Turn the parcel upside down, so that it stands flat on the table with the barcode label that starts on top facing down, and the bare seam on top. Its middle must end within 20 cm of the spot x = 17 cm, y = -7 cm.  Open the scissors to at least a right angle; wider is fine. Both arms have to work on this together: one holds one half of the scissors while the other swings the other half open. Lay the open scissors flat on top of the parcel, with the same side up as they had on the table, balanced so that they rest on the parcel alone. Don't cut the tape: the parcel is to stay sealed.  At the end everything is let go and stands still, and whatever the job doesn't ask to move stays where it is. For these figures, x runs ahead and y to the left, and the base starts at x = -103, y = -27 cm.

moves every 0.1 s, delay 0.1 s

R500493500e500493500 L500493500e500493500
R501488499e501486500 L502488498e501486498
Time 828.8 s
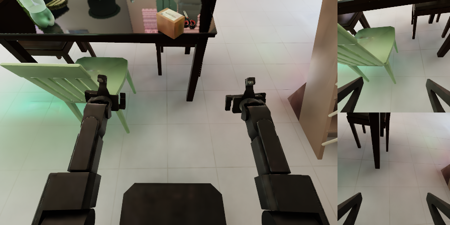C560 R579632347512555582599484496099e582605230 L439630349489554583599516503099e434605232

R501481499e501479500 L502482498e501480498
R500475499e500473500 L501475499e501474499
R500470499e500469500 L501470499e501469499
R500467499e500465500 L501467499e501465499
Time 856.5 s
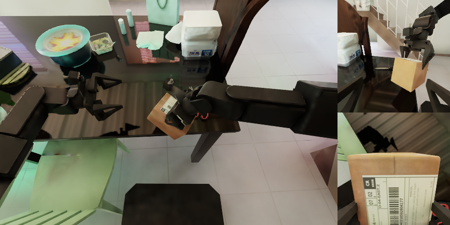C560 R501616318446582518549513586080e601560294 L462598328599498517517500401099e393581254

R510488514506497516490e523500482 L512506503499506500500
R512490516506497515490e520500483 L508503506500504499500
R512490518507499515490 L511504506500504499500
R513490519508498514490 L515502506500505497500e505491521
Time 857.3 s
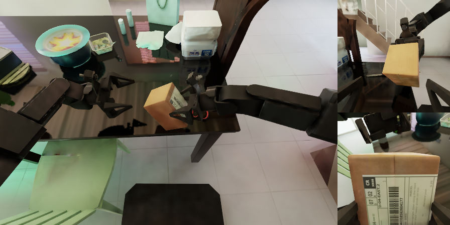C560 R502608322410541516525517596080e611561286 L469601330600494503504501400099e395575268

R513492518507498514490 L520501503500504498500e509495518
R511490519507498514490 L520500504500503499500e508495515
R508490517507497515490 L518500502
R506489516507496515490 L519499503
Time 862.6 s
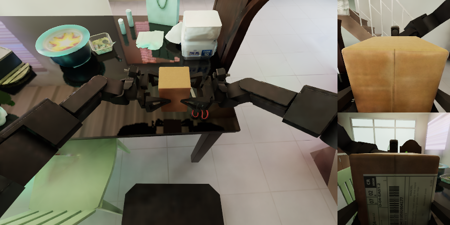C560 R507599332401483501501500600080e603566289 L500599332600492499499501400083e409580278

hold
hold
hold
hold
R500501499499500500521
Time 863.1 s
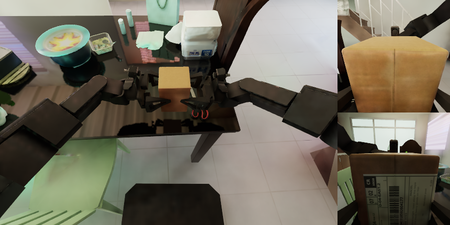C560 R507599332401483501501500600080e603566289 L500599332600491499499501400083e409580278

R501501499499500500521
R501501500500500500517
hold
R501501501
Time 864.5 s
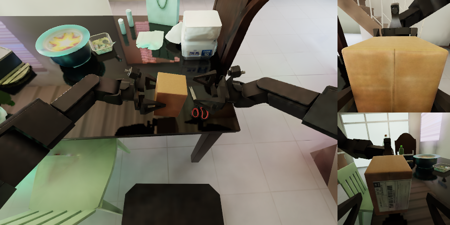C560 R520600333401493510509510599099e612562284 L496606331599515499500497400083e405578277

R516504494490508489500 L495492503504501518490
R516504494489508489460 L495494504504501519490
R516505493489508488460 L495496501503502518490
R516504493490508488460 L495496502503502518490
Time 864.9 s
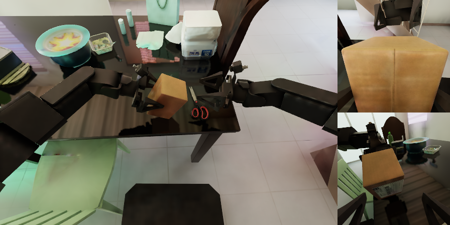C560 R524601335403512522525521595075e618558279 L494609332591542499500498400083e402573280

R516503493490507488460 L495495503503502518490
R515502494489507488471e515490485 L495496503503502519490
R514501496490508489487e514491487 L495496503503502518490
R514498497491509490500 L496496502503502518490
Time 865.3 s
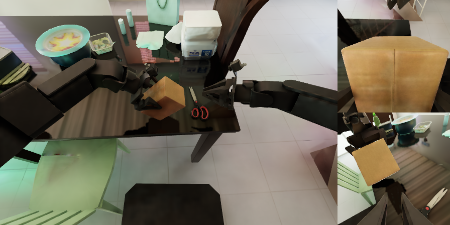C560 R528605334411534530540530587020e623554276 L492612332575566498500498400083e401567284

R515501495490508488500 L495496504503501519490
R515499496490508489500 L497496503503502518490
R514497497491508489500 L500495503502502517490
R514496499491508488500 L500496502502502518490
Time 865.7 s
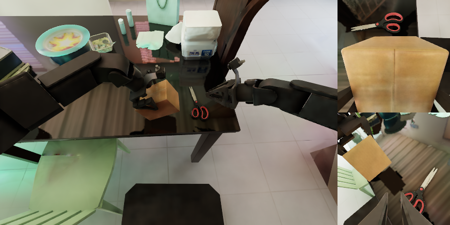C560 R533607334422553534557535575019e626552273 L487615333553585499501498400083e402563289

R514496499491508489500 L505496502503503517490
R514496499491508489500 L509496501502504516490e519495517
R515498498490508488500 L508498501502503517490e521494518
R513497499492507489500 L508508503502502514490
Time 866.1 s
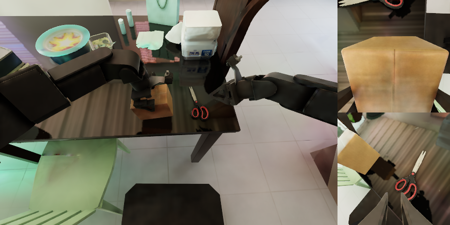C560 R537609334436569534570535563019e626549274 L484618333530596499501499400083e406560293

R509496500494506492500 L506513503502503512490
R506497499494504494500 L502516505501501511490
R503497498497502497500 L500508506501500506490e510489511
R503497500495504495500 L501506506501500503490e506487511
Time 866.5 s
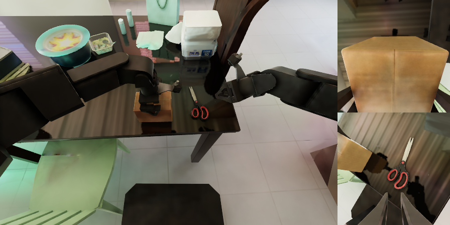C560 R542610334450581531581530551019e626547276 L486625332512599499499499400083e413561298

R505499499492505491500 L498503508502501504490
R499496501496503494500e494500507 L499503508502499503490
R499496500496503495500e494501507 L502503506
R504499499493505493500 L504503504
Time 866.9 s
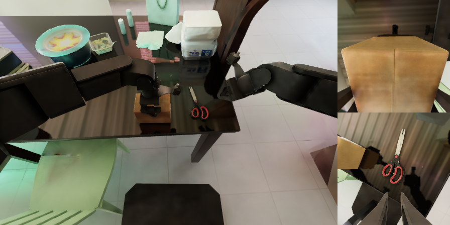C560 R545610334460588527586526543019e625546279 L485628333508600499499499400083e414559300

R504499500494505493500 L503504503e505493506
R502496503495504494500 L502505503e505492506
R505498501494505493500 L500503504
R506499502494505492500 L500503506
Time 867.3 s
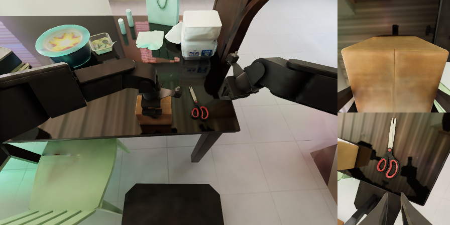C560 R547611333472594519592521532019e622546282 L486630332509600499499499400083e415558300

R502498503497502496500 L501501506
R500498505 L501500506
R503499503 L501500506
R503498502 L500500506
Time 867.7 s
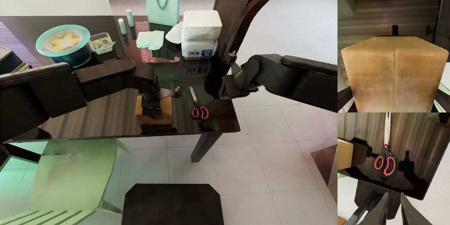C560 R548611333477596516594518528019e620546285 L486631332509600499499499400083e416558301

R503498502 L500500506
R503498502 L500500506
R503498502 L500500506
R502498501 L500500506
R502499500 L500500506
L500500506
L500500506
L500500506
L500499503
L500499500
R498504501499501498500 L500499500501500501517
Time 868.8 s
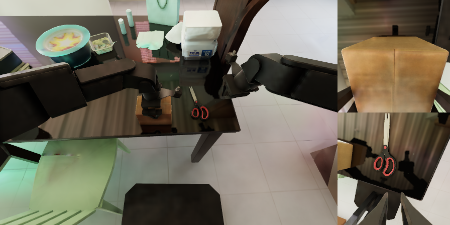C560 R548611333477596516594518528019e619546285 L486631332509600499499499400083e416558301

R497508501498502497500 L500499501501501501517
R493511502497502496500 L500485502501501501514
R489511501497501497500 L500472502
R489511502497501497500 L502462501
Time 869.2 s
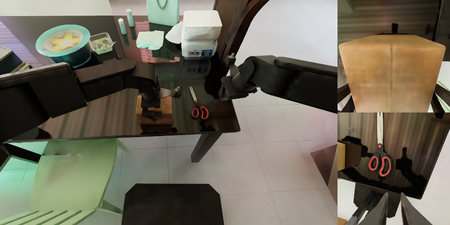C560 R548615334482597514596514524019e617547287 L486630331507600498500498400099e415557301

R493511502497502496500 L501457505503501499500e490470508
R492512503497502496500 L492465499509500500500e480473501
R491511503497502497500 L484473494516501502500
R491511503497502497500 L484481480516502501500
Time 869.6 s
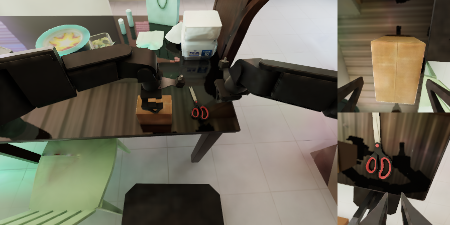C560 R546620334488599509597510520019e612549291 L486616333508599507501507400099e412550302

R492511502497502496500 L486486474516502501500
R492512502497502496500 L488487470516502500500e474496482
R490511502497502497500 L487485471517502500500e476494483
R493506502 L490490479509503501500
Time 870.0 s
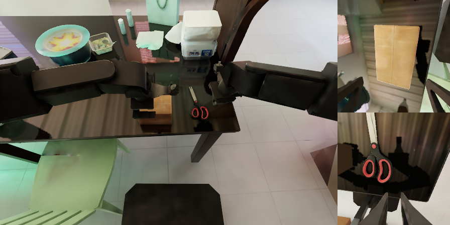C560 R545624334493600506598506516019e607551294 L481611328507595529503529404099e402550296

R494506501499501498500 L493492481507502500500
R495507501498501498500 L491493485510500501500
R493508500498500498500 L488494479508501501500
R493504500 L492496486505501501500e492494495
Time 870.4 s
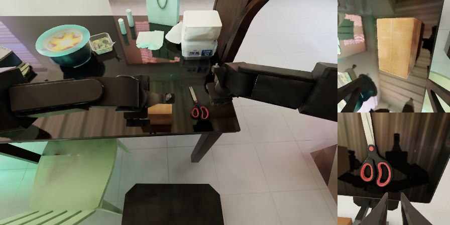C560 R544627335496600503599503513019e604552296 L477607322506589546501546411099e397549292

R494503499499500499500 L494496489504500500500e495493498
R495504500499501499500 L493495491506501501500
R494504500 L492490494506501501500
R493504499499500499500 L493493493505500501500
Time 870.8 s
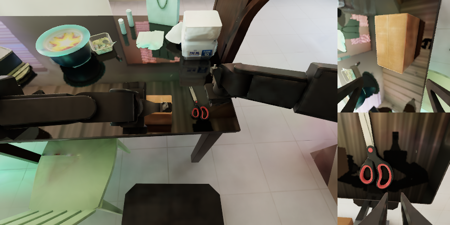C560 R543629336498600502599502512019e602553297 L475606318506585552501552414099e395549290

R494504498 L494493493506500501500
R494505499498500499500 L493496490505500501500
R494504499 L493499489
R495503499 L495499493e497494499
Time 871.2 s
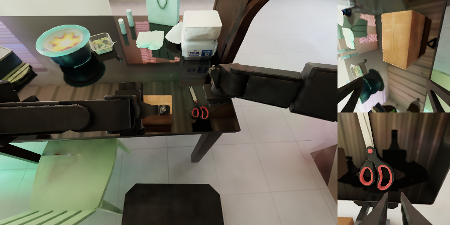C560 R543630336499600500599500511019e600553298 L474604317506581559501559419099e393550288

R495501498 L496498497e498493501
R496501498 L496498498
R496501498 L497494502
R496501498 L497494502
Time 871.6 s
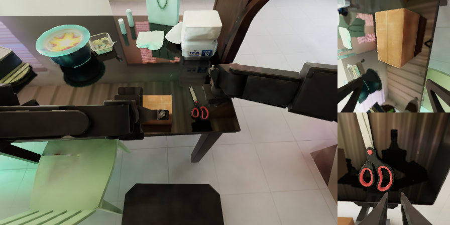C560 R542630336500600500599500510019e600554299 L473605315505582557501557418099e393550288

R496500498 L497494502
R497500498 L497496501
L499498500
L499498500
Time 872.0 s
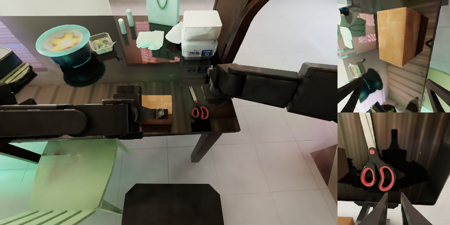C560 R541630336499600500599501511019e599554299 L473605315505581558501558418099e393549288

L500498500
L500498500
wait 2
R499507498
R500513497
R501515496
R502512498
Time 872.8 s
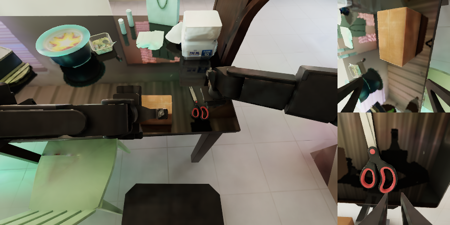C560 R541633335499600500599501511019e598555298 L473604315505581558501558419099e393549288

R502509501
R501508501
R501505500
R502505500
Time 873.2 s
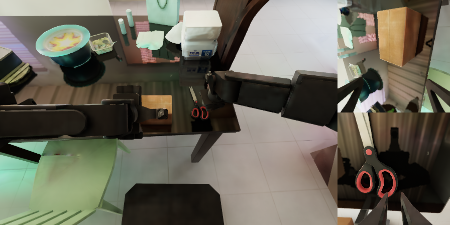C560 R541637335499600500599501511019e597557298 L473604315505581558501558419099e393549288

R502506501
R502508500
R501506500
R501502501
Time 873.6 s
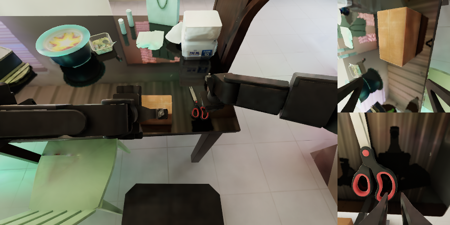C560 R541639335500600500599500511019e597559298 L473604315505581558501558419099e393549288

hold
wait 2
R501502501
R500505500
R500507499
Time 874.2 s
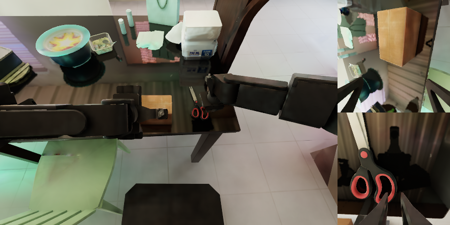C560 R541640335500600500599500511019e597559297 L473604315505581558501558419099e393549288

R500507499
R501506500
R501506500
R501506500
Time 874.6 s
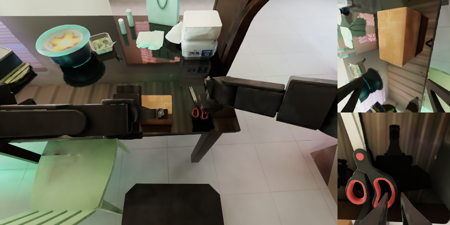C560 R541643335500600500599500511019e596560297 L473604315505581558501558419099e393549288

R500506500
R500506500
R500500500
hold
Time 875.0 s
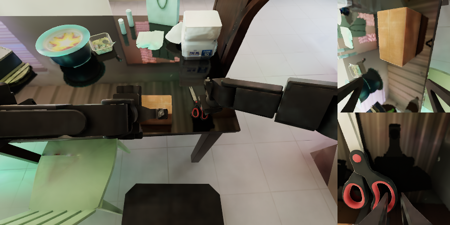C560 R541645335500600500599500511019e595561297 L473604315505581558501558419099e393549288

R500499500
R500498499
R500498499
hold
hold
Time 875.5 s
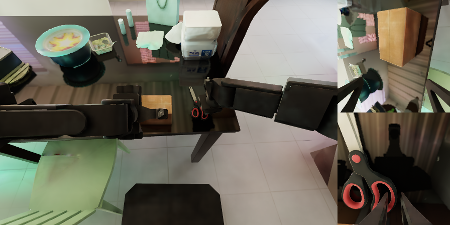C560 R541645335500600500599500511019e595561297 L473604315505581558501558419099e393549288

R500498500500499500480
R500498500500499500480
R501498500500500500491
R501498501500500500491
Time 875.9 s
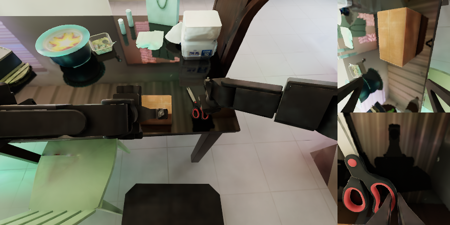C560 R541645335500600500599500511009e595561297 L473604315505581558501558419099e393549288

R500498500500500501492
R501490501 L508500499509500500460
R501482499 L517502497516499501460
R499471500501498500492 L526512484512500500460
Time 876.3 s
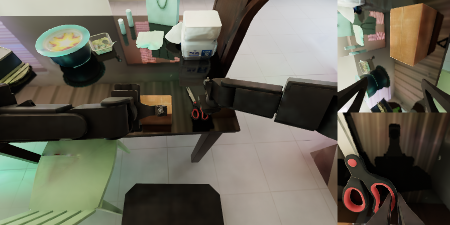C560 R540644334500600499599501512009e595561297 L472601319502572569502569428074e394551288

R502463506502497500492 L535513482513503499472
R504457508502496500492 L527511487511501500488
R504458505502496500492 L520513491509500501500
R502459504502495500492 L518513494508500501500e517533487
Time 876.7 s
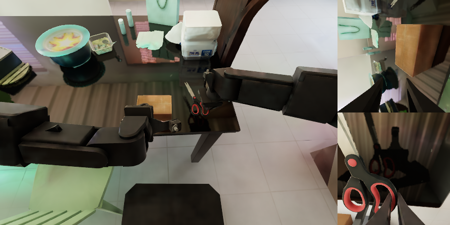C560 R539631334499600498599501516009e598555299 L481602315503555584501584445035e402563288

R499460503502494500492 L518513494508499501500e516535482
R496459504502494499492 L517512494509498500500
R495461504502495499492 L518510496509499500500
R490470504503489500492 L520510496512498501500e520534477
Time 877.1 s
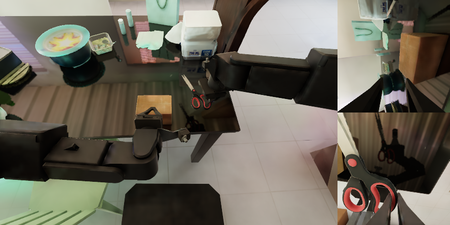C560 R536617334499600498597501523009e599546302 L487603313503540592501592460035e408575283

R485479502502484500492 L522512494514498501500e523539472
R480486500501483500492 L525516491512498500500
R475489502502482500492e482479515 L523514494515498502500
R468491502501481500492e475479518 L524513495516498502500e528529476
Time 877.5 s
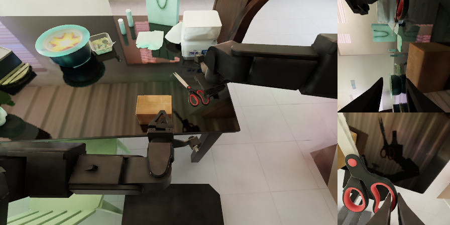C560 R531611333499600499590501543009e597540305 L495603311501515599501599485035e415586275

R469491503501482499492 L525518491514498503500e528531468
R474494504501485500492 L513519493504496501500
R480495504501487500492 L506512500
R485495506502490499492e483484509 L501504503e501509480
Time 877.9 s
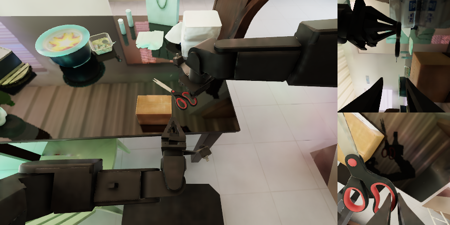C560 R519610332498600499576502565009e589535310 L502607308501499600500600501035e423595268

R491494507502495499492e486483508 L501503502e500511474
R491493506502496499492 L499507497497497499500
R491495504501495500492 L504505496
R490496503501495500492 L504502500e503510477
